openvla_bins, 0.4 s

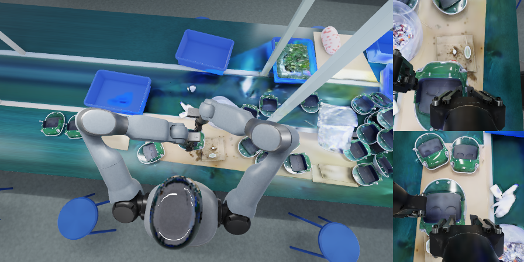R -7 -17 1120, -22 28 93, 8 -95 30, 33. L -18 102 1124, 22 31 92, -4 95 -31, 12. Camera 1262, 1 -31 -95

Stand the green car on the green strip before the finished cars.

123 136 154 129 131 126 83 128 128 128 128 128 128 0
